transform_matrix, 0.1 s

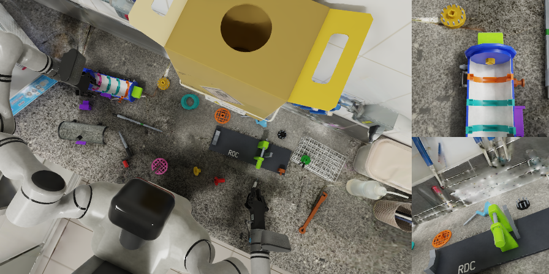R 192 -292 77, 81 28 -52, 6 -92 -39, 16. L 293 411 89, 5 -25 -97, -99 -16 -1, 31. Camera 216 -84 933, 10 4 -99, 41 -91 0
right matrix: 0.587 0.064 0.807 0.192 -0.284 -0.918 0.279 -0.292 0.758 -0.393 -0.521 0.077; gripper: 0.016
left matrix: 0.151 -0.987 0.046 0.293 -0.956 -0.158 -0.249 0.411 0.253 -0.007 -0.967 0.089; gripper: 0.031

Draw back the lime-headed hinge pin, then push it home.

right matrix: 0.645 0.083 0.759 0.206 -0.344 -0.856 0.386 -0.296 0.682 -0.510 -0.524 0.089; gripper: 0.015
left matrix: 0.151 -0.987 0.047 0.293 -0.956 -0.158 -0.249 0.412 0.253 -0.007 -0.967 0.089
